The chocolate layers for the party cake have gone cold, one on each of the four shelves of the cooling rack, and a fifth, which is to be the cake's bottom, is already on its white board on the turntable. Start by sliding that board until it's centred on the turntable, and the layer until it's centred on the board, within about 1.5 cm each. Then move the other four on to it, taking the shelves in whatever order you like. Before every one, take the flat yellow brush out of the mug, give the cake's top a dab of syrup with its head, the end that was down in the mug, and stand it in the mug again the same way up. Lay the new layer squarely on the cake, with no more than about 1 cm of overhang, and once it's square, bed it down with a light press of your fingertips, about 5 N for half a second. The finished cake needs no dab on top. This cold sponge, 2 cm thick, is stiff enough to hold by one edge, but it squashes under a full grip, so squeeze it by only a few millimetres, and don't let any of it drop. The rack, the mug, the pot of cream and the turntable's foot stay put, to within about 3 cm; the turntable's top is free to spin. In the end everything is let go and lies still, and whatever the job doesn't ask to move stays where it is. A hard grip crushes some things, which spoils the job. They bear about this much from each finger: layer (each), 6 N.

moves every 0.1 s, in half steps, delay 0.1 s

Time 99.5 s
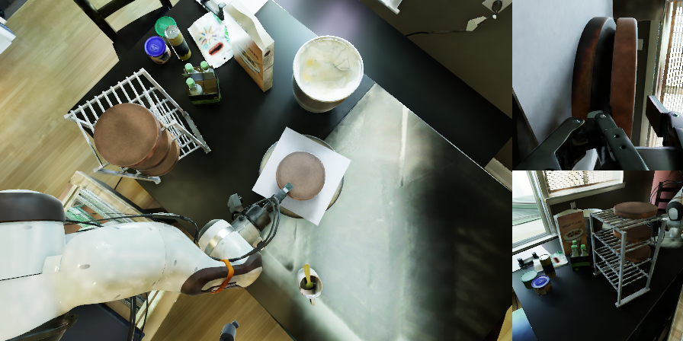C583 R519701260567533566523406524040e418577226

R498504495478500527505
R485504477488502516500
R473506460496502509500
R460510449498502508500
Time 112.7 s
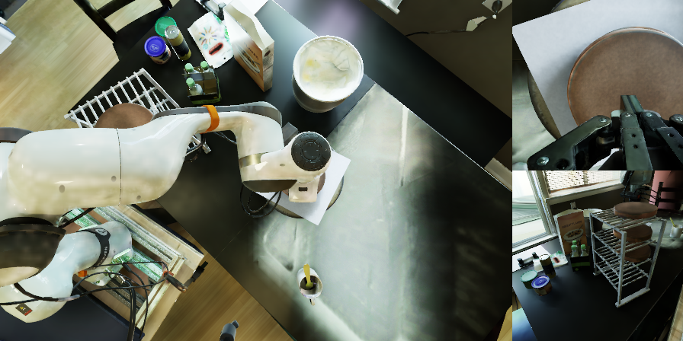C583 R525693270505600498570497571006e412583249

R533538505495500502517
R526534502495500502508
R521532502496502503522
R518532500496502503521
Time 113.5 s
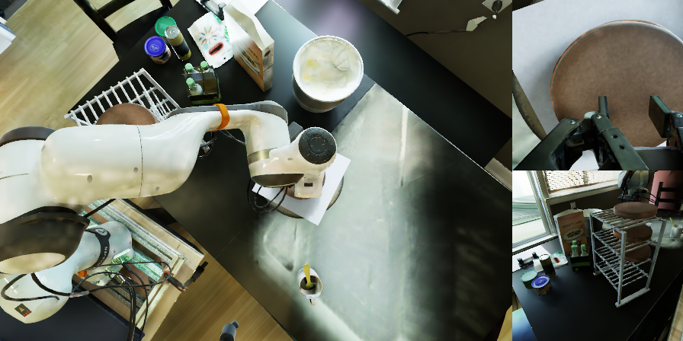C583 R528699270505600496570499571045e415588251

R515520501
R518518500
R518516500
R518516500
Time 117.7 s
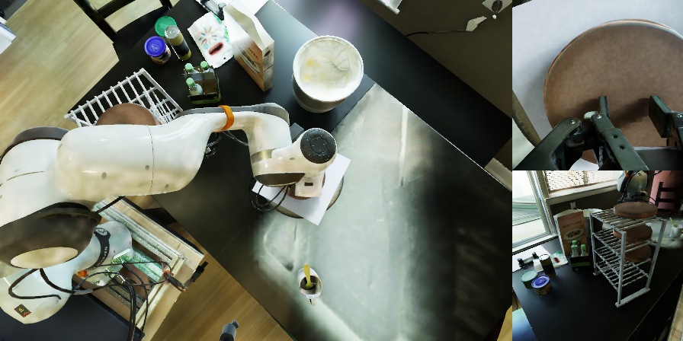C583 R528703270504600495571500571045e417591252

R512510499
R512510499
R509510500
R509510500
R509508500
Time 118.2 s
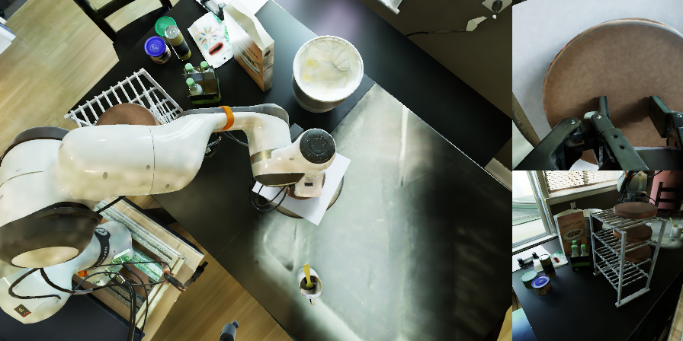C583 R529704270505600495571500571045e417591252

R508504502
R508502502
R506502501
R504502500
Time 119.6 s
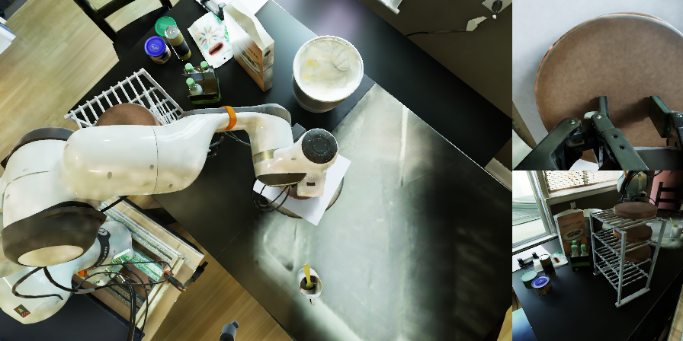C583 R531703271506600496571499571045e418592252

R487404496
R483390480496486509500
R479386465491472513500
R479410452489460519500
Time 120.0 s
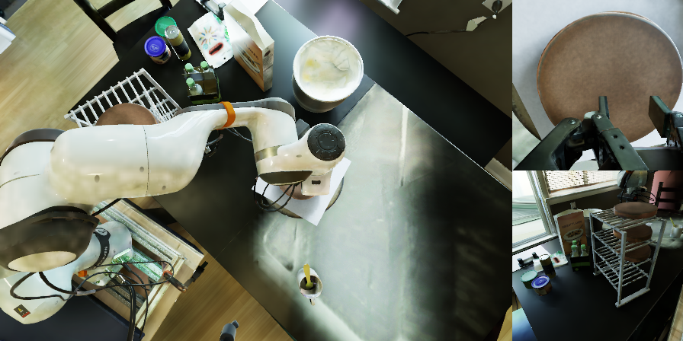C583 R532693271504600496566500575045e418590250

R481438444486456520500
R482464440486452520500
R484482446486450520500
R485490448486448520500
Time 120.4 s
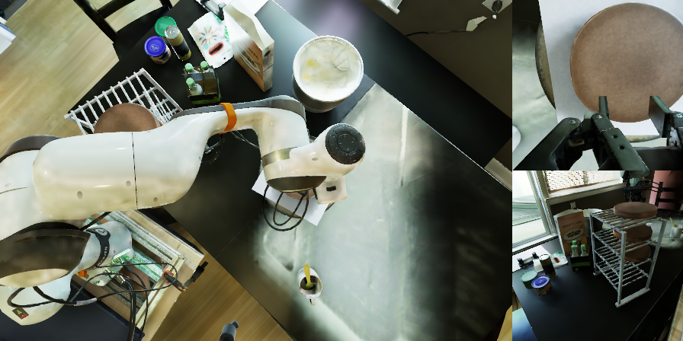C583 R530686263497600491547509588045e419588247

R489492450484448519500
R491492451484448519500
R493492450482448518500
R495492451482448518500
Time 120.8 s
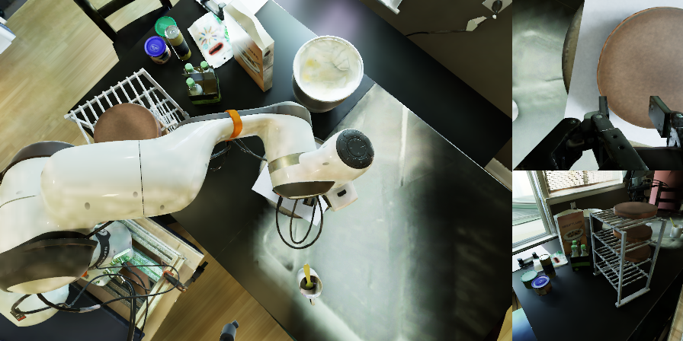C583 R529687257491598485521517596045e421590245

R496490449482450518500
R496490449483450521500
R496488449483450521500
R496488449482448518500
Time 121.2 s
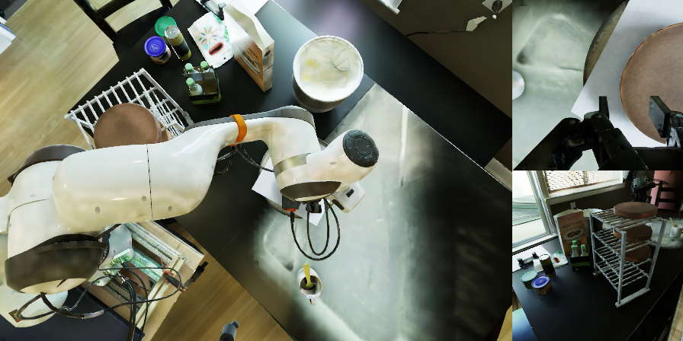C583 R529687250487596477494523597045e423592244

R499488448482448518500
R496488449482448518505
R495486451484448519505
R496486449484448519500
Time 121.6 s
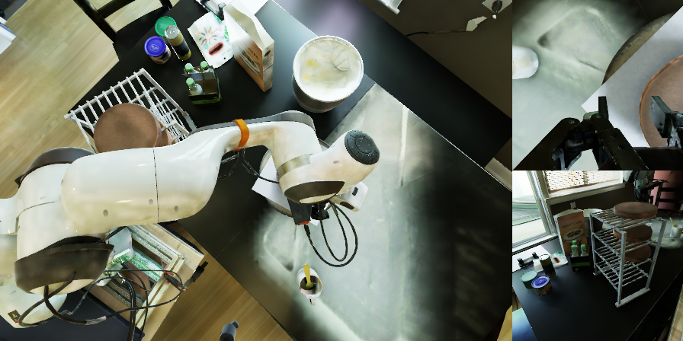C583 R529688243487594467466527590050e424593243

R494486448484450519500
R492486447482450518500
R490488448482448518500
R487488449484448519500
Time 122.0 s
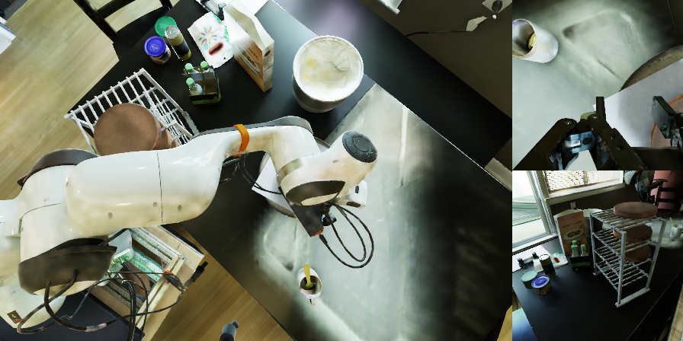C583 R530687236488590458442527577050e425593243

R489488450485448517500
R489488450486448515500
R489486450488448516500
R485482453488446516500
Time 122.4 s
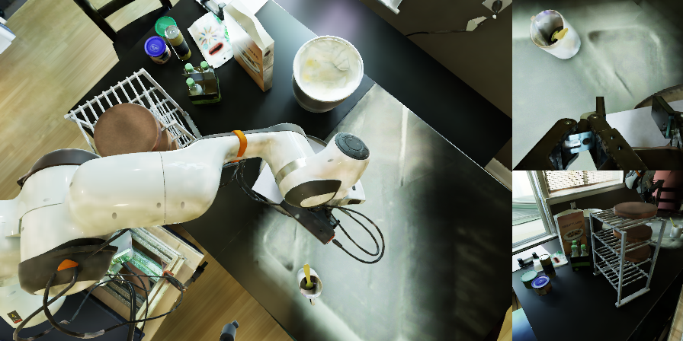C583 R531689229491586449422525557050e424593243

R483480454489446517500
R480478455490446515500
R479478456490446515500
R477480455491446518500
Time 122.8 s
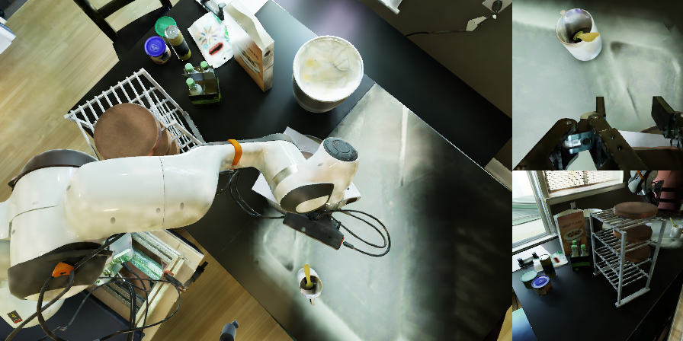C583 R532689222497582443408520533050e423590241

R477482455491446518500
R478484454491446518500
R478488454492446516500
R478494449492446516504
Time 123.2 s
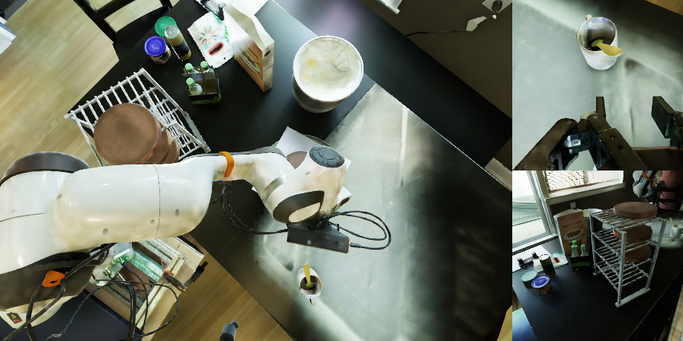C583 R532689215505579438401512507050e421586239

R479500447492446516500
R482514438492448516505
R484526432492452516500
R483520447497464512500
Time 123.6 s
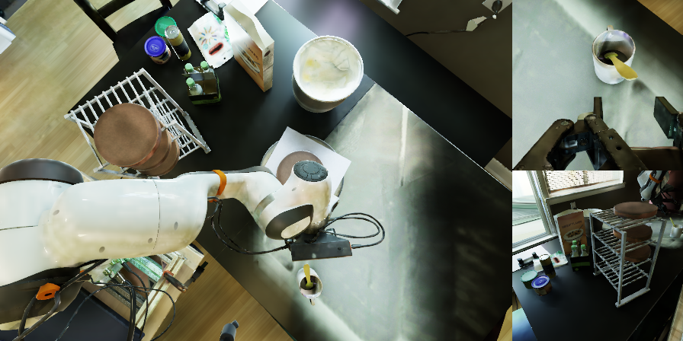C583 R533693206514576437402503482054e421584236

R487524454499476506500
R492526463499486502500
R496526467500490500500
R495520478498492499500
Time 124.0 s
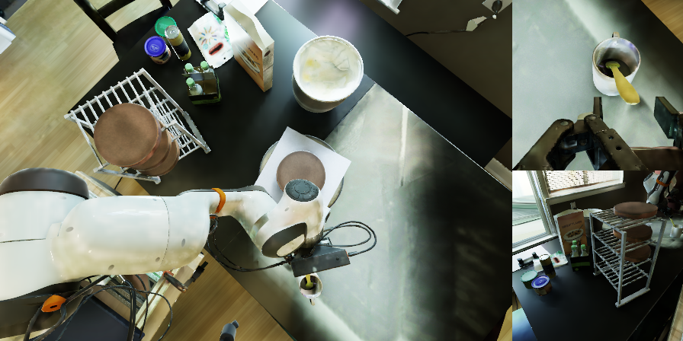C583 R532699198516577438403499474054e422584233

R499520479498494499500
R500516482498494499500
R502514483499494497500
R503510484499494497500
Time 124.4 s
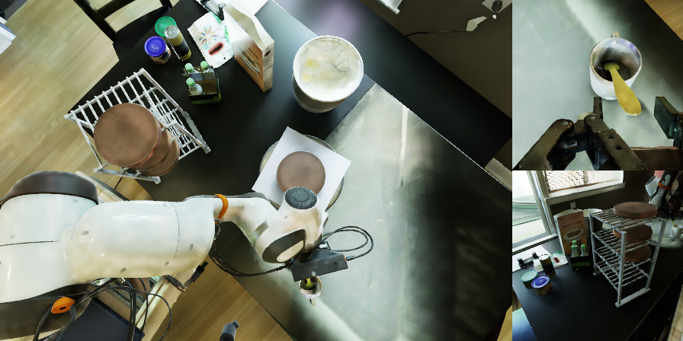C583 R532703195516577438404498474054e424586232

R505508485497494496500
R504506487497496496500
R506504487
R506504487
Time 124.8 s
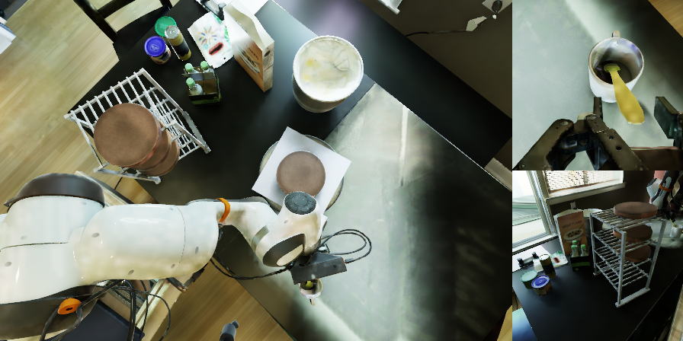C583 R532706193516577439404498473054e425587232

R508500488497496496500
R508496493497496496500
R507492495497496496500
R507490499497496496500
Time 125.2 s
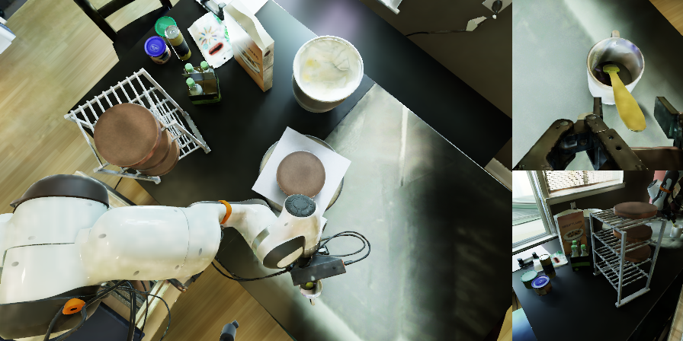C583 R532707192515577438404498474054e426588232

R507488499497496496500
R507488499497496496500
R504490500
R500492500
R497494501
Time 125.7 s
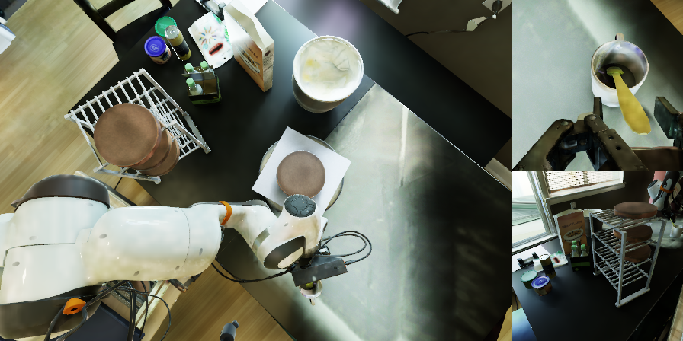C583 R534706192517577438404499472054e426588232

R495494502
R495496502
R493498501
R493500501
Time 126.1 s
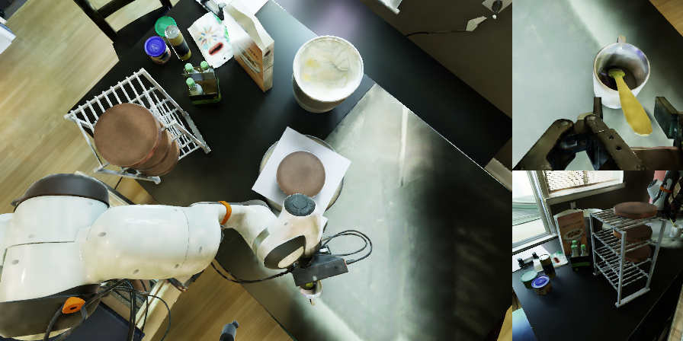C583 R534706192518576438404499471054e426588232

R493500501
R494500499
R496498500
R496498500
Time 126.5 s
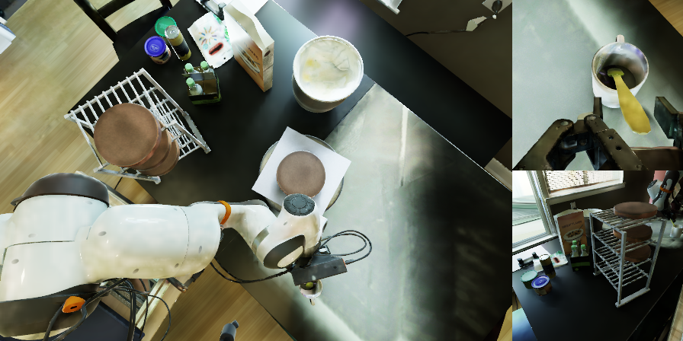C583 R534706192518576438404499472054e426588232

R497496501
R497496501
hold
hold
hold
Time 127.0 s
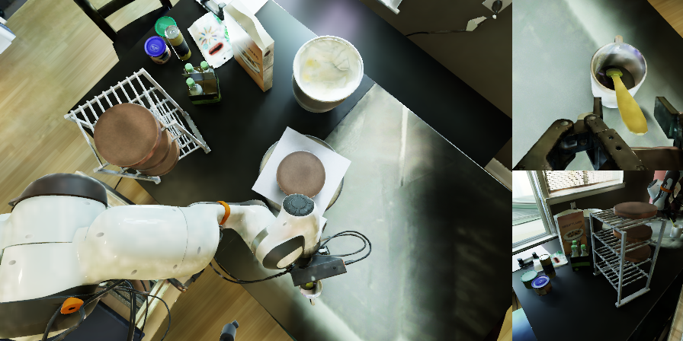C583 R533706192518576438404499472054e425588232

hold
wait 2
R494466530
R484428559
R477404593504500502500
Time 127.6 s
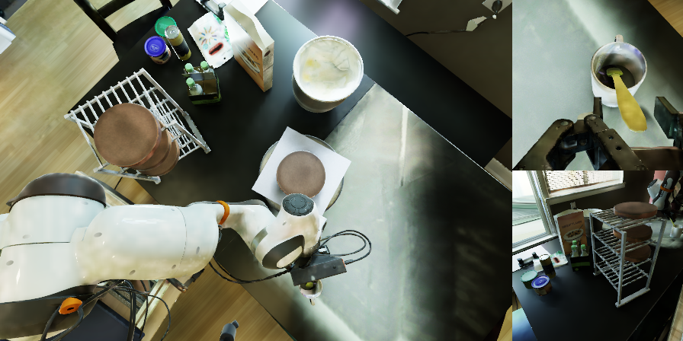C583 R534704194519576438404500471054e423585233

R466390615509502504500
R465416617518502509500
R468448611525504512500
R473476600528502516500
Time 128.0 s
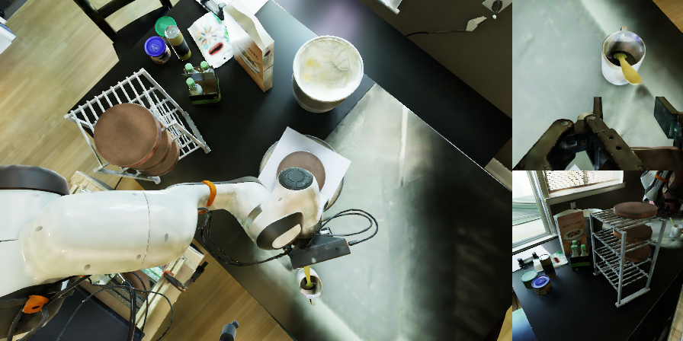C583 R531689212520580443404503471054e417579234

R481494566522502515500
R489500568523500516500
R494502575526500515500
R498500590530500517500
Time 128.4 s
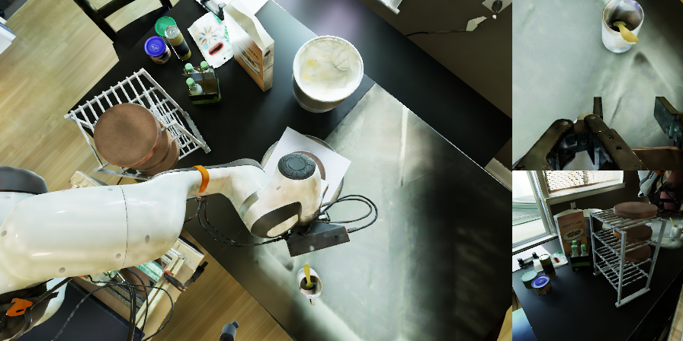C583 R529688223516586452404502472054e414576233

R502496574524500514500
R502496579526500515494
R501496585528498516494
R500498596532498516500
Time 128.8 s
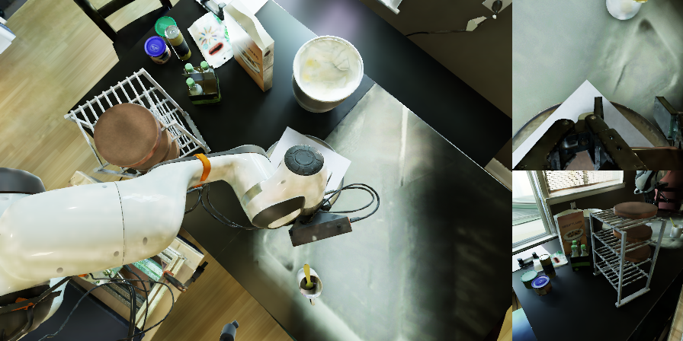C583 R528687235513592463404502472048e415577233

R502498577526498515500
R503498580528498516500
R503500586530498517500
R505502598532498516500
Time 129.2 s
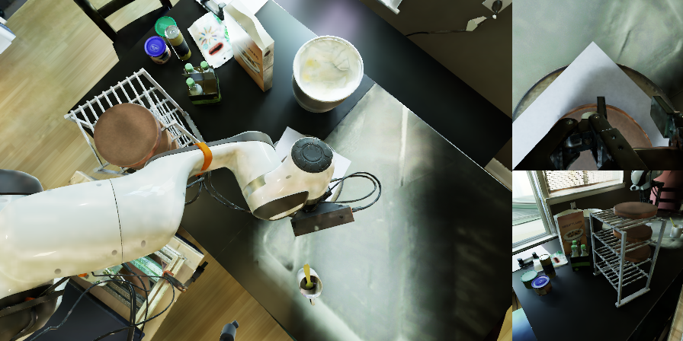C583 R528686247509597476404502472048e415577232

R508506580526498515500
R509516582526496515500
R510528589528496516500
R509534591531496515500
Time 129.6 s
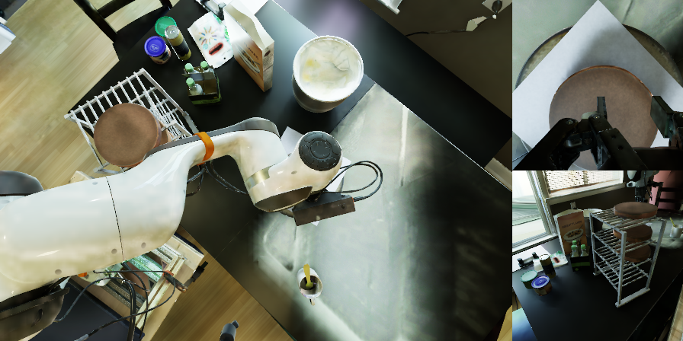C583 R527685258506599488404502473048e416578232

R512550575524496514500
R513562555519496511500
R515566538515496510500
R517556528513496506500
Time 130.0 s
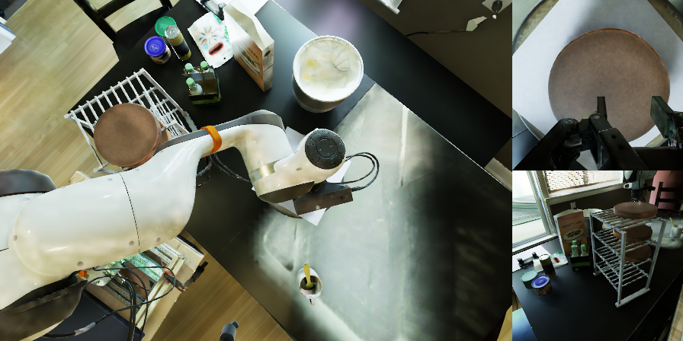C583 R526691266501600495404500473048e419581233

R518550522511498505500
R517542520509498504500
R517538520510498503500
R517536520510496503500
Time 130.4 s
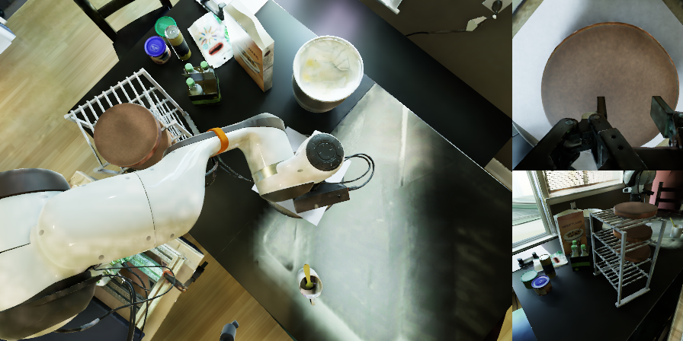C583 R526696267501600496404499473048e421584233

R515534519510496503500
R514534516509496504500
R514534516509498504500
R514534516510498503500
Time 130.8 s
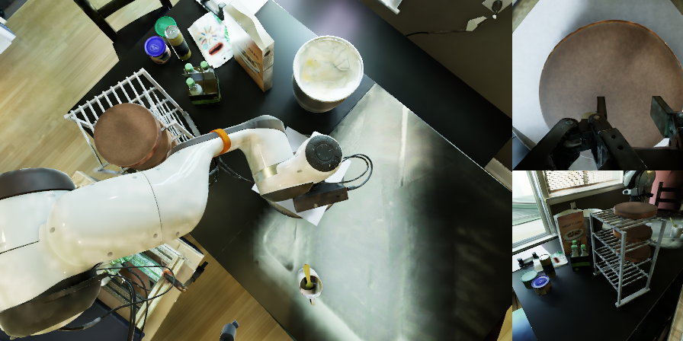C583 R526699267500600496404499473048e422585234

R516528517510498503500
R516522517510496503500
R514518516507496504500
R514514518508496502500
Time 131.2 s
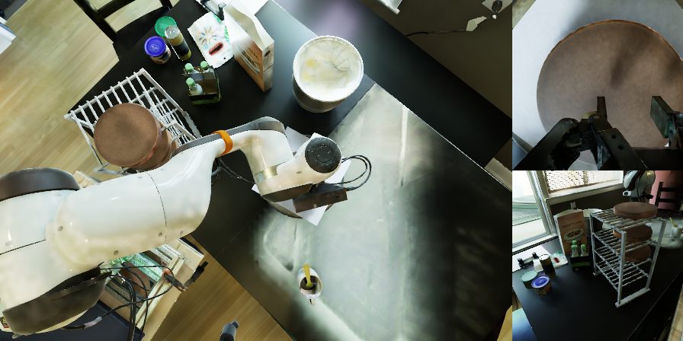C583 R527701267501600497404500473048e423586234

R514514518508496502500
R514514516507498504500
R514514513507498504500
R510512507
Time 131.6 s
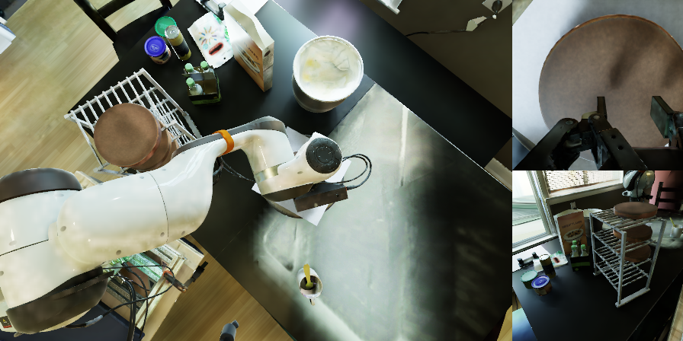C583 R528702269500600499404500472048e424587234

R505508503
hold
R496496503
R493494501
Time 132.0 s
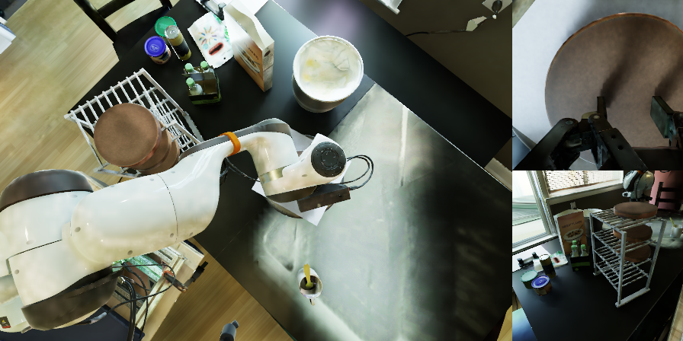C583 R529703269500600501404500471048e426589234

R493494501
R493496496
R495496497
R495496497
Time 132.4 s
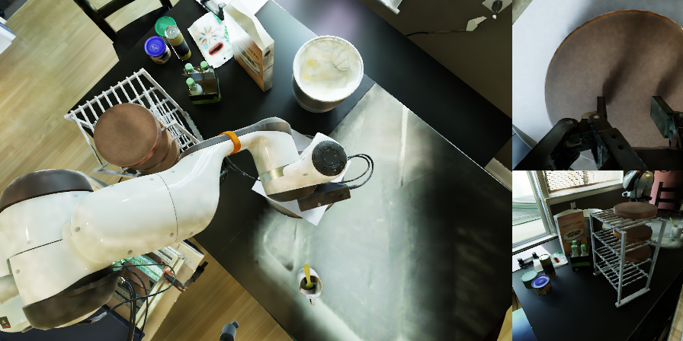C583 R529703269499600501404499471048e426589234

R496496498
R496496498
R496496498
R496496498
R496496498
R496496498
R496498498
R496500498
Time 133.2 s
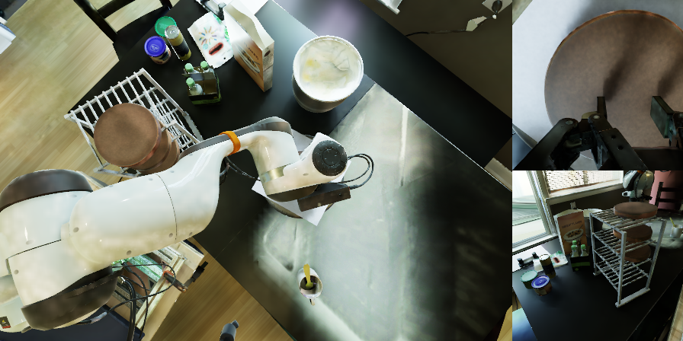C583 R529702269499600501404499471048e425589234

R496502498
R496502498
R496502498
hold
hold
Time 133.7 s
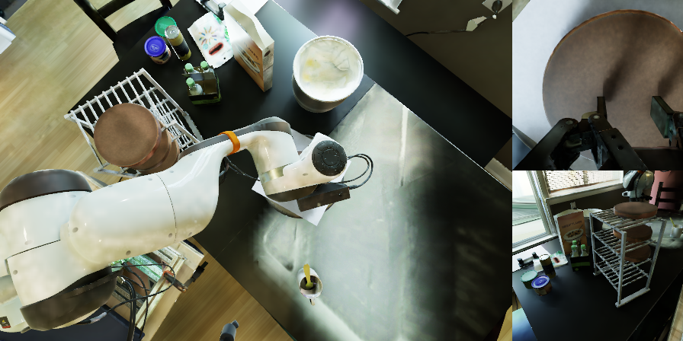C583 R528703269499600500404499471048e425588234

hold
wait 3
R503506499
R503512499
R503518499
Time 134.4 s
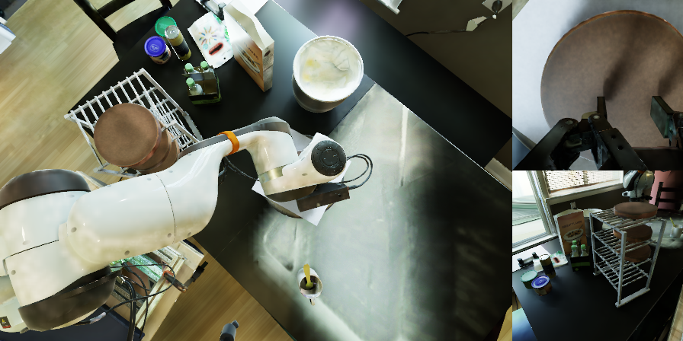C583 R528703269498600500404499471048e425588234

R504520500
R508518502
R509514504
R511512505
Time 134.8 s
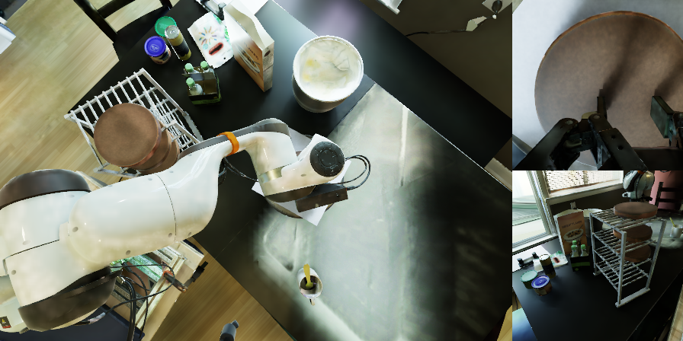C583 R527704269498600500404498471048e425588234

R511512505
R512512503
R512512503
R510512503
R508510502
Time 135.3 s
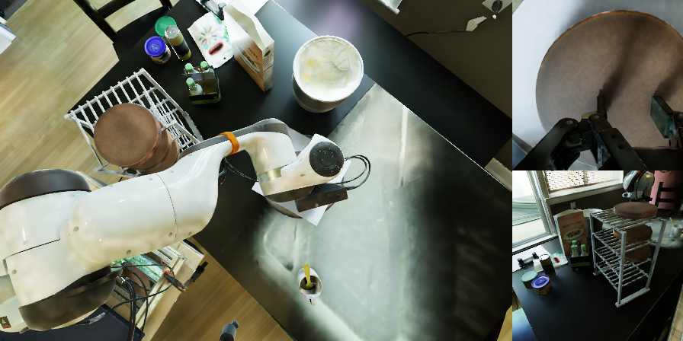C583 R527704269499600500404499471048e425588234

R508508502
R508506502
R508506502
R508504502
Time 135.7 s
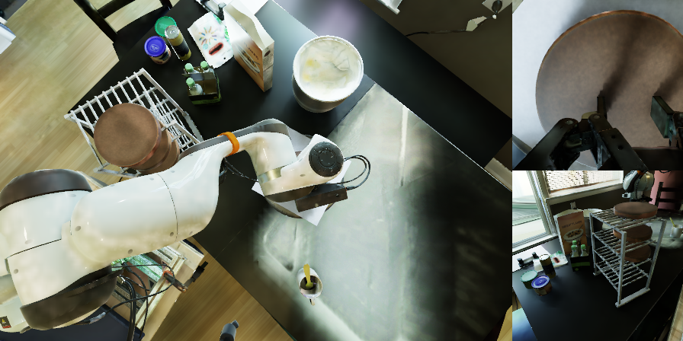C583 R527705269499600500404499471048e425589234

R508504502
R505504503
R504502502
hold
